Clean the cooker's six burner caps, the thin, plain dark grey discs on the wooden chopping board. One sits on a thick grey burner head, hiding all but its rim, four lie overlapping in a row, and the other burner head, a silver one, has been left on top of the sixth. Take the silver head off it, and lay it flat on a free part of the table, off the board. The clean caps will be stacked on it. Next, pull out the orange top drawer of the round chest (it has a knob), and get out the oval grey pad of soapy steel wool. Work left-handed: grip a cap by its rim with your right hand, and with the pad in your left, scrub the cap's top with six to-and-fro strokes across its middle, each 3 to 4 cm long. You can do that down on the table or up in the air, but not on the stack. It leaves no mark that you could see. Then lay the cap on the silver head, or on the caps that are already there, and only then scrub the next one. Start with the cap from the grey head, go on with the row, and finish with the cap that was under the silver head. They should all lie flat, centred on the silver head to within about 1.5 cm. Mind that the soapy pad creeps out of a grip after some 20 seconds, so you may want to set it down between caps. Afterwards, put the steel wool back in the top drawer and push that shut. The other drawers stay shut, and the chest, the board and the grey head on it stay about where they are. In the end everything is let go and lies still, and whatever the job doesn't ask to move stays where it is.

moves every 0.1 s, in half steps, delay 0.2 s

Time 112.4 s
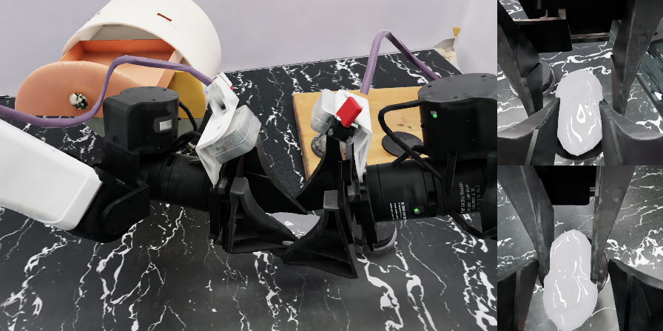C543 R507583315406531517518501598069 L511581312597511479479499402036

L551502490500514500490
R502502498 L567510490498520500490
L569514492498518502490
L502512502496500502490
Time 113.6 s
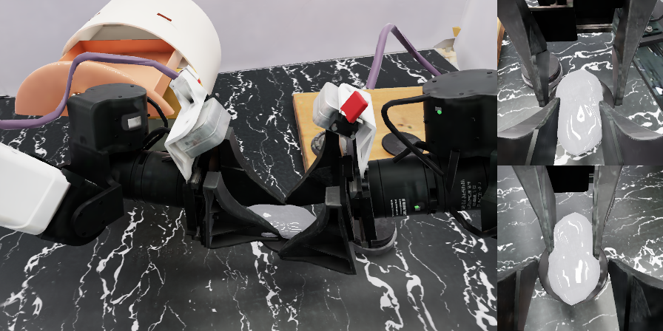C543 R506581314405527515515499599069 L509579313598510481481501402036

L447506516494484503490
R498494504 L430496518496478502490
R500496504 L429490514498478502490
L492496503498496500490
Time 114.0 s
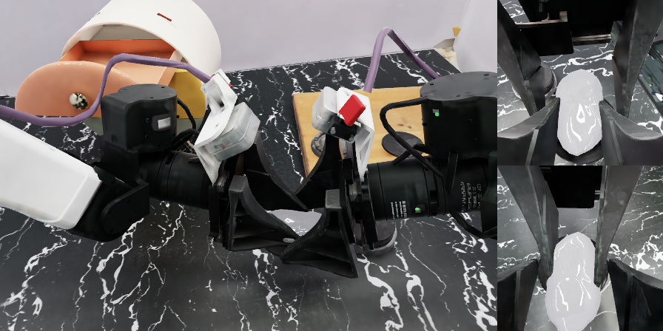C543 R507582314405529515515500599069 L511580312597510479478500402036

R502502502 L549504492498514500490
R502508500 L567514490498518502490
R502504500 L569518492496518502490
L504512502496500504490
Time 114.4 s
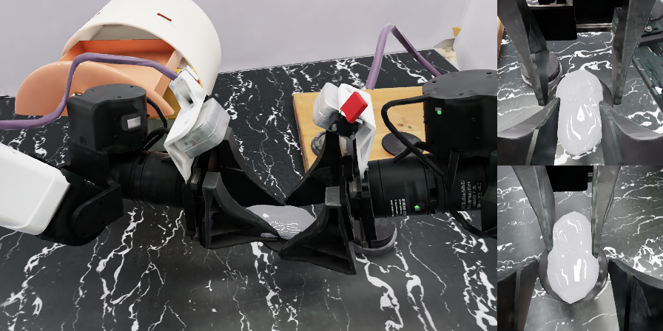C543 R507582315405528516516499599069 L508579313598510481481500402036

L448506516494484503490
R498496500 L430496518496478502490
R498496500 L429490514498478502490
L492496503498496500490
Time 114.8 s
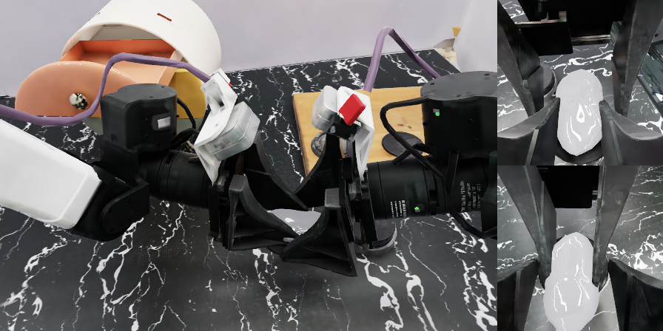C543 R507582315406529516516499599069 L511580312597510479479500402036

L549504490498514500490
R502506496 L567514490498518502490
R500504498 L569516492498518502490
L504510504496500502490
